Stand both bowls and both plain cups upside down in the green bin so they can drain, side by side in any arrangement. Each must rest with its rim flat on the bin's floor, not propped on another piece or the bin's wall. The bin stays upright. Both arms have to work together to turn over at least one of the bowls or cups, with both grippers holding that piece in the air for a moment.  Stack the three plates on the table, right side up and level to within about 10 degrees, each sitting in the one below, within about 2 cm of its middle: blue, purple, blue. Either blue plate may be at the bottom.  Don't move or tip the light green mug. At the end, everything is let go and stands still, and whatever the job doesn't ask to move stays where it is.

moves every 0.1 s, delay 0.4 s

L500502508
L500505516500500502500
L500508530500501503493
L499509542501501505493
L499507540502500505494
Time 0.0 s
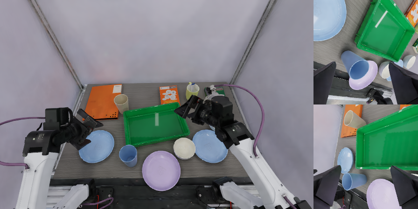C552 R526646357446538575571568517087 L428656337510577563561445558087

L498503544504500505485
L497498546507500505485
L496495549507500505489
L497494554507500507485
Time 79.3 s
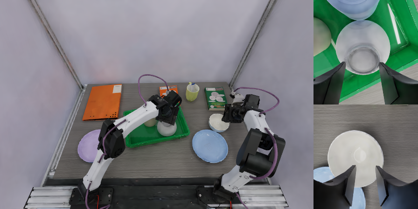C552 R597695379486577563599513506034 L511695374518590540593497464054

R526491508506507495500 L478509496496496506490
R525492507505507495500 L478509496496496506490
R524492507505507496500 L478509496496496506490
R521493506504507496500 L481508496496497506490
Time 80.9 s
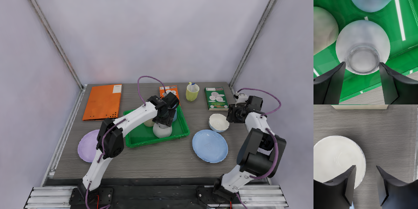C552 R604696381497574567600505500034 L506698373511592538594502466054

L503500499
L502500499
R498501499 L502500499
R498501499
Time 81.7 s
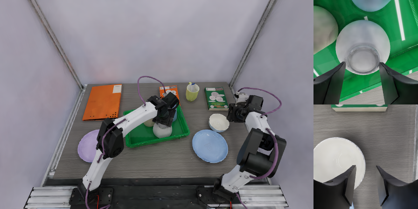C552 R605695381497574567600505499034 L506698372512592537594502466054

hold
R499508500498499501500 L502500501
R498517500496499502500 L503500500
R497525500493499503500 L504501500
R496529500492499504500 L504501501
R497525500493499503500 L504502501
R497520501494499503500 L503503501
R497511501497498501500 L504504501
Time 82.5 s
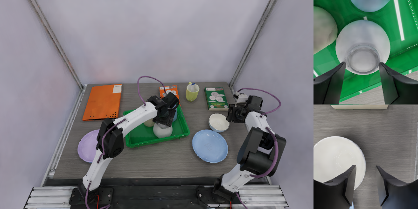C552 R604698381496576565600506499034 L506698373512592537594501466054

R497504501 L503506501
R497501501 L503508501
R497500501 L503509500
R497499501 L501511499
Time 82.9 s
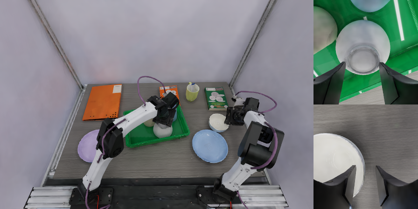C552 R604706381493580559599510499034 L506698373512592537594501466054

R497499501 L501513499
R497499500 L500512498
L501509499
L501508499
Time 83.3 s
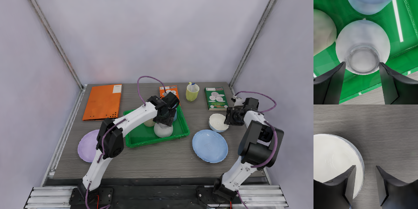C552 R604707381492581558599511498034 L507698373513591538594500467054

L501507499
L500508499
L500507499
R500500499500500500466 L500507499499500502519
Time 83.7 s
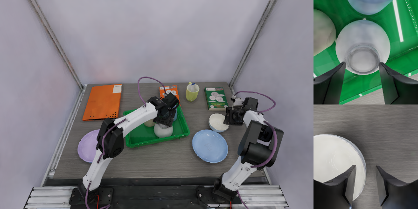C552 R604707381492581558599511499034 L507699373513591538594500467054

R500500500500500500466 L500507498499500502519
R500500499500501500478 L500507499499500502518
R500500499500501500495 L499507499
R500500499500501500495 L498507500
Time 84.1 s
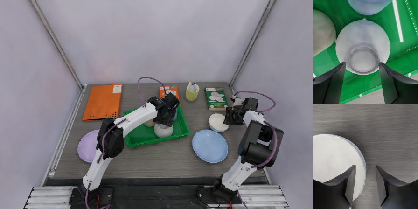C552 R604707381492581558599510500028 L507699373513591538594500466054

R500500499500501500495 L498507501
L498507501
R500497500 L498503500
R501494501 L498497500
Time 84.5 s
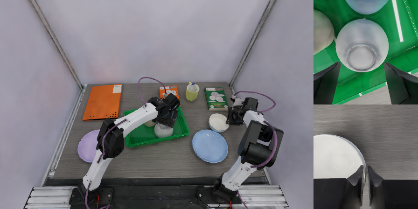C552 R604707381492581558599510500006 L508699373514591538594500466072

R503487502 L498487501
R504481504 L499479501
R504476506500500502495 L498473500501499497500
R505472508501500504495 L495473498500498495500
R497471508500500510495 L489467492499497490500
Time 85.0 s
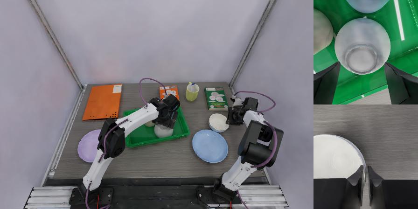C552 R603707381492581558599510500006 L507702372512592537594501466072

R487472507499499517495 L486453488498496485500
R474476505498499523495 L482440487499495478500
R463482503496499527495 L484428492501494472500
R467493499495500524495 L489442495502496476500
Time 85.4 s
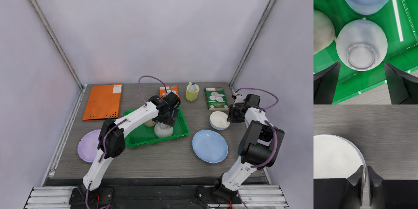C552 R604701383490581558599512501006 L508698373513592537594500467072

R461495498494500524495 L493450495502497476505
R457493500495499524495 L496460495500497477505
R458492502496499522495 L495469493499498480500
R454492502497499523495 L493463496500497478500
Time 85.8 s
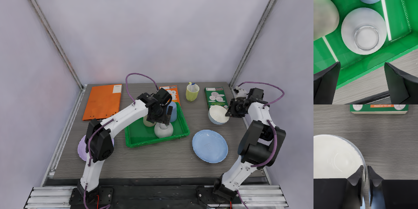C552 R598693385477577559596526503006 L501686369523590536595486472072

R453493500497500523495 L494458498502497476500
R454494499497500523495 L494459497502498476500
R451496496497500523495 L495460499502497476505
R450492495498500523495 L496462499502498476505
